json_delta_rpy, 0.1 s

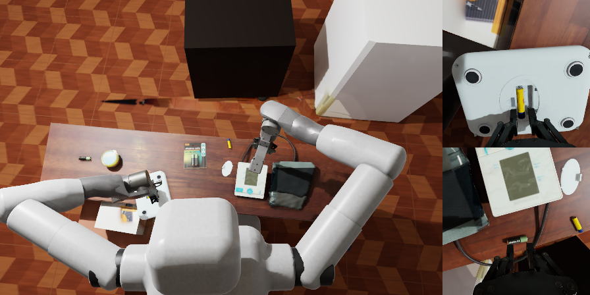R 387 -185 124, -8 2 -100, 34 94 0, 19. L 243 236 24, 1 0 -100, 96 27 1, 16. Camera 48 -38 1214, 31 1 -95, -1 -100 -1

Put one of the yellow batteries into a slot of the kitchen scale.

{"left": {"position": {"x": -0.5, "y": 0.0, "z": 3.5}, "grip": 0.34}}
